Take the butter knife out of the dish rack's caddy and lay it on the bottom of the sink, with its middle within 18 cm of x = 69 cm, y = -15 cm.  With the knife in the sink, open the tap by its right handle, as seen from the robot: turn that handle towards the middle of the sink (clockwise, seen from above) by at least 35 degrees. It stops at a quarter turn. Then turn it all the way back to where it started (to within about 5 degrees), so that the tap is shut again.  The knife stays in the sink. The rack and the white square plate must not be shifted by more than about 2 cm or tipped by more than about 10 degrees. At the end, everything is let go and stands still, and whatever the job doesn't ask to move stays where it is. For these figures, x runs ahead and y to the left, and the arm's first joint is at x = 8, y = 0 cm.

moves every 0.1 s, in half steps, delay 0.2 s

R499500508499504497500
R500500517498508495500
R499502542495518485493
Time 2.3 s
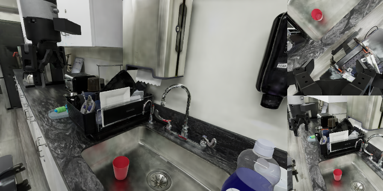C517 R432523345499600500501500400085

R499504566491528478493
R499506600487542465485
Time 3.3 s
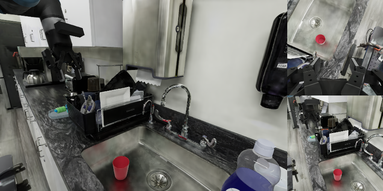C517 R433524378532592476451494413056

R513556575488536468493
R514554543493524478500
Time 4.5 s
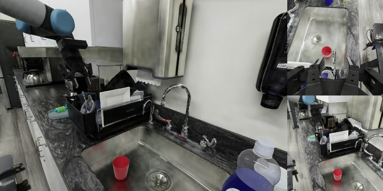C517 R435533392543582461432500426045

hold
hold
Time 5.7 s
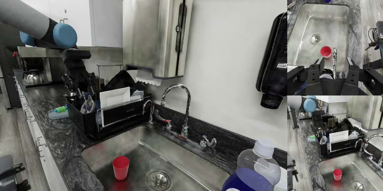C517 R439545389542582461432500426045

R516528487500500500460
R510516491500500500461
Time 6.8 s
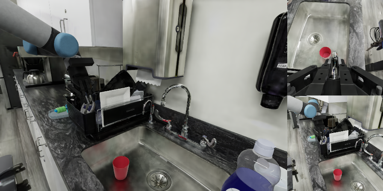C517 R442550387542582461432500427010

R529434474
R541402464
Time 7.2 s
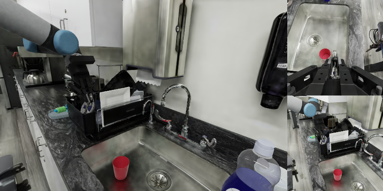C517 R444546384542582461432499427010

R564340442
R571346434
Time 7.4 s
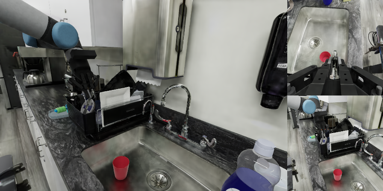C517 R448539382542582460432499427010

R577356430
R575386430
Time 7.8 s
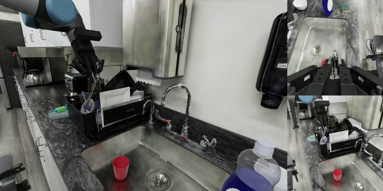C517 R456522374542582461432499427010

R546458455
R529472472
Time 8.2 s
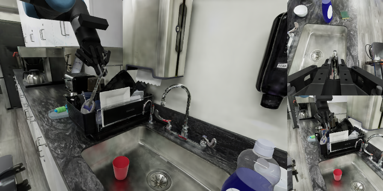C517 R463516367542582460432499427010

R505486498
R502488501
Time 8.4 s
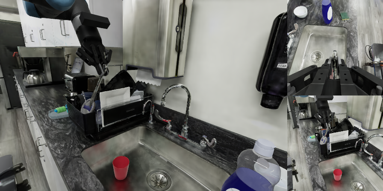C517 R464516366542582460432499427010

R502488501
R499490502
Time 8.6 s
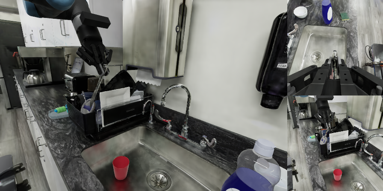C517 R464516366542582460432499427010

R499492502
R499494502
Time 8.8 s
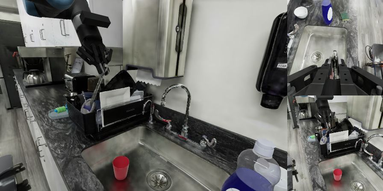C517 R465515366542582461432500427010

hold
hold
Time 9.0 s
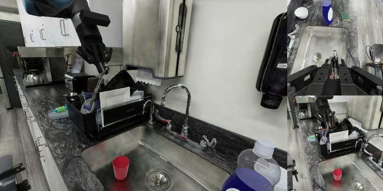C517 R465514366542582461432500427010

hold
hold
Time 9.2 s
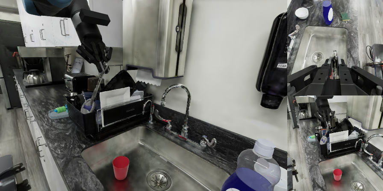C517 R465514366542582461432500427010

R498504499
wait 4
R508512496501502503490
R515522495503504503490
R538548489510508508490
R559572485517512511490
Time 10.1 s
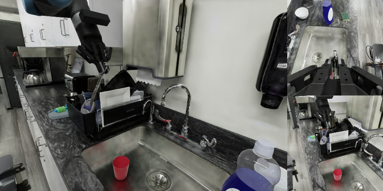C517 R465514366542582461432500427010

R585610478526518516490
R606642473534524519490
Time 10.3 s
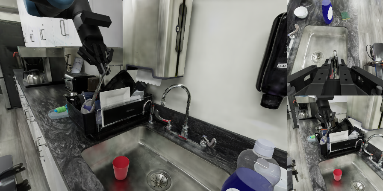C517 R467517365540584462430501428010

R616670468540528523490
R621690468544530525490
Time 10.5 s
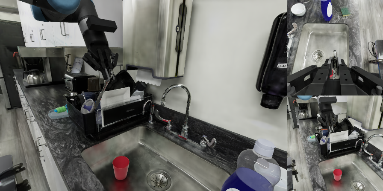C517 R472524364536587466428503431010

R615704470547534528490
R608714472549534529490
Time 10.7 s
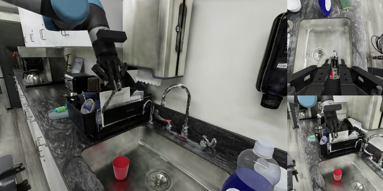C517 R479534362529591472423505436010

R596722476551536529490
R585728478551536529490
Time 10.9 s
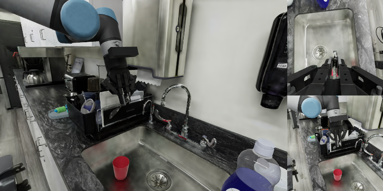C517 R486546361522595479419506442010

R573732482553538530490
R566734484553538530490
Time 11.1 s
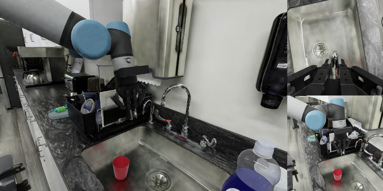C517 R492560360515598488414507449010

R559736485553538530490
R556736487553538530490
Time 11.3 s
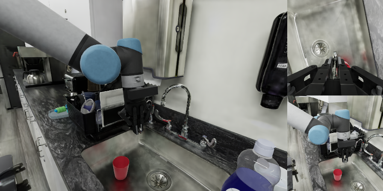C517 R496574359508600498410507456010

R547730488547534528490
R542724490542530524490
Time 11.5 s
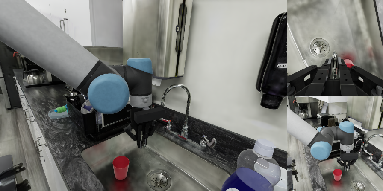C517 R500588358502600509407505464010

R531708492532522518490
R522692493523516513490
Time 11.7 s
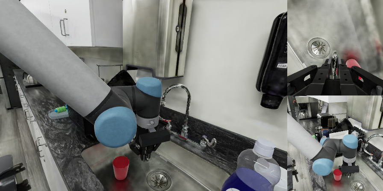C517 R503601357497598518404503471010

R515664495514510507490
R508640496507506505490
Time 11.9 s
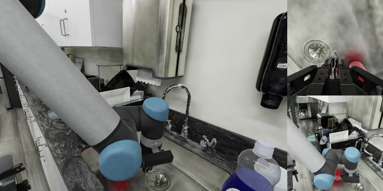C517 R504614357495597525403501476010

R505614498
R505594498
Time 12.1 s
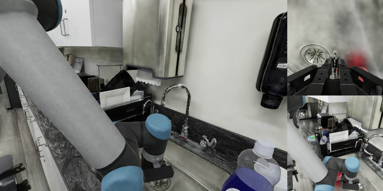C517 R505623357494596528403500478010

R504574500
R504560500
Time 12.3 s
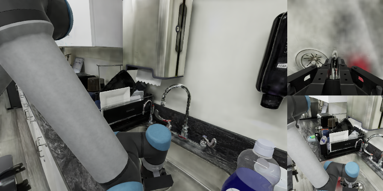C517 R505630357493596528402500478010

R504540500
R504526500
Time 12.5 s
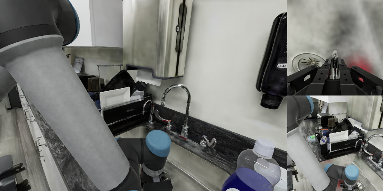C517 R505634357493596528402499478010

R504514500
R504508500
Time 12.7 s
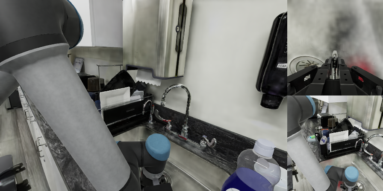C517 R505636357493596528402499478010

R504506500
R503504499
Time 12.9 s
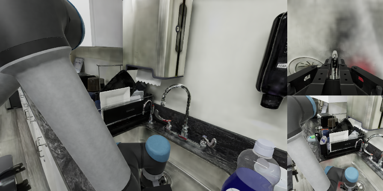C517 R505637357493596528402499478010

hold
hold
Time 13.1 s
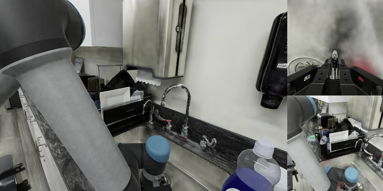C517 R505637357493596528402500478010

R501498498500500500526
R501498498500500500526
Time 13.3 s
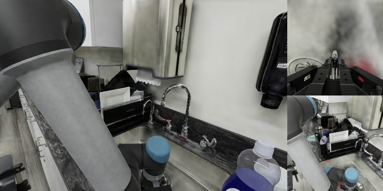C517 R505637357493596528402500478010

R501498498500500500526
R500498500500500500526
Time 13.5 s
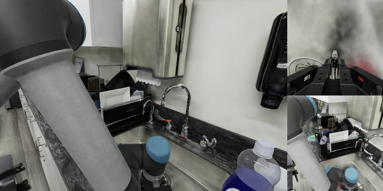C517 R505637357493596528402500478010

R500498500500500500522
R500498500500498500508
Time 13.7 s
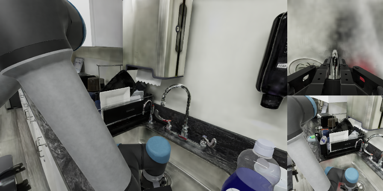C517 R505637357493596528402500479028

hold
hold
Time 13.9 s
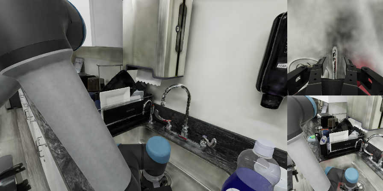C517 R505638357493596528402500479036

R502486501
R502474501
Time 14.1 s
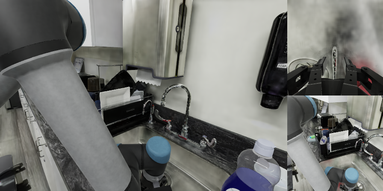C517 R505638357493596528402499478036

R504442501
R508412503498502499500
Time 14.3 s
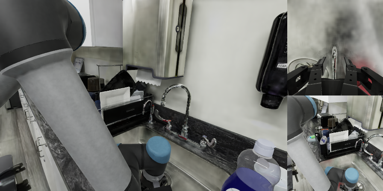C517 R505637357493596528403499478036

R518372509494506498500
R531340514488508498500
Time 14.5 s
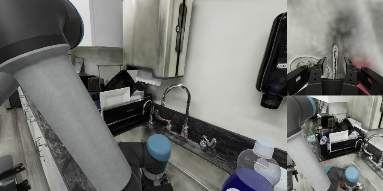C517 R506633357493596528403500478036

R547314522482512498500
R561298527478514496500
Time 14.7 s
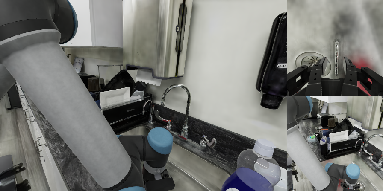C517 R507626357494596527402500479036

R574290531476516495500
R583286535474516495500
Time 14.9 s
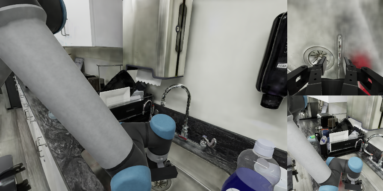C517 R510614358495597523402499481036

R604296536474518495500
R621304536474518495500
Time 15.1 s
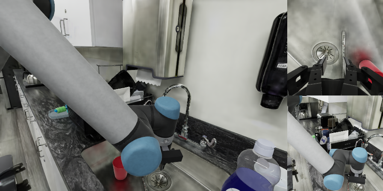C517 R515602360496598518401499485036

R646328537478518496500
R666348535480520497500
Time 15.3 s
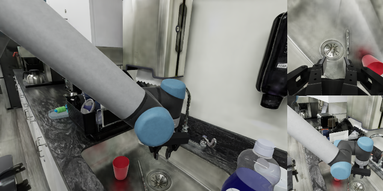C517 R521590362498599513401499488036

R683382535484518498500
R693410532485518499500
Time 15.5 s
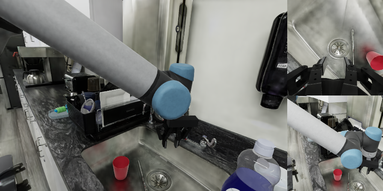C517 R531579364499600508400500492036

R686438528487516500500
R676460524489514500500
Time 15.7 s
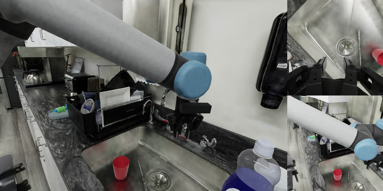C517 R542572366500600505400500496036

R650476521493512502500
R628486517496510500500
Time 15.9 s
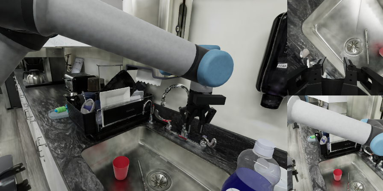C517 R554568368500600503400500499036

R595494514496508500500
R569500510497506501500
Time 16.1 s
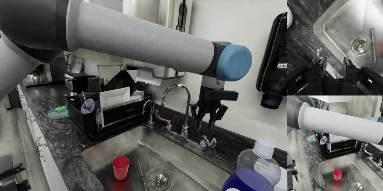C517 R563566369500600501400500501036

R543504505
R525506503
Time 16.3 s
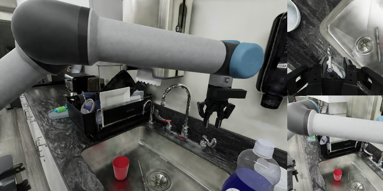C517 R569565370500600501400500503036

R513508500
R506510500
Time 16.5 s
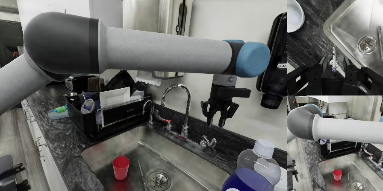C517 R571564370500600501400500503036

R503510499
R503510499
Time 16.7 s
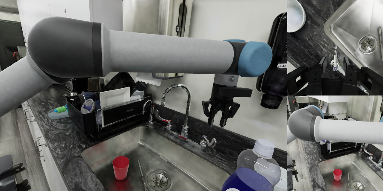C517 R571564370500600500400500503036

R501510498
R500508500
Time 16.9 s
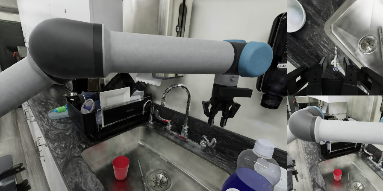C517 R572565370500600500400500504036

R500504500
hold
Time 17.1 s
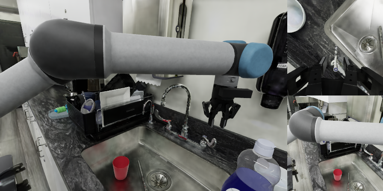C517 R572565370500600500400500504036

hold
hold
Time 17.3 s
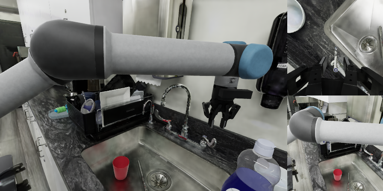C517 R572566370500600500400500504036

hold
R500506500
R501516498
R498542495
R497566490
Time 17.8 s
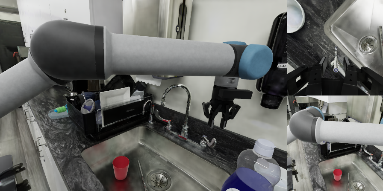C517 R572566370500600500400500504036

R497580490
R497586490
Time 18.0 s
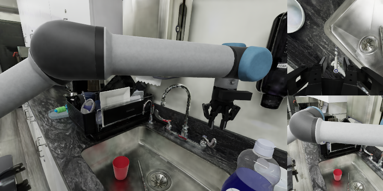C517 R572569370500600500400500504036

R497584490
R496582492
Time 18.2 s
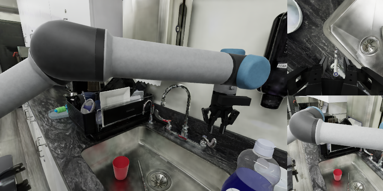C517 R572574369500600500400500504036

R496570494
R497556497
